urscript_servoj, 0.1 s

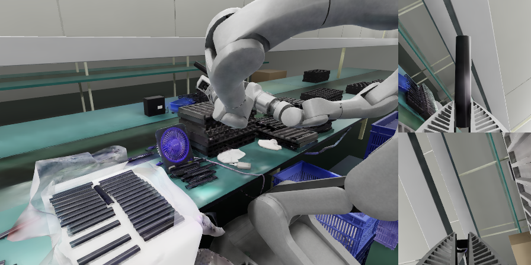R joints -61 -19 -71 -102 154 59 45, 636 8 309, 97 3 24, 21 34 -92, 15. L joints 9 55 123 -107 -146 -44 -39, 664 54 337, 79 -58 19, -44 -32 84, 19. Camera -94 782 490, 71 -60 -36, -64 -77 0
servoj([-1.0641, -0.3295, -1.2328, -1.7831, 2.6807, 1.0376, 0.7842]) # right
rq_move(223) # right
servoj([0.1603, 0.9561, 2.1465, -1.8675, -2.5515, -0.7676, -0.6861]) # left
rq_move(215) # left

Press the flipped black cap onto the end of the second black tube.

servoj([-1.0579, -0.3308, -1.2324, -1.7832, 2.6810, 1.0317, 0.7802]) # right
rq_move(229) # right
rq_move(227) # left
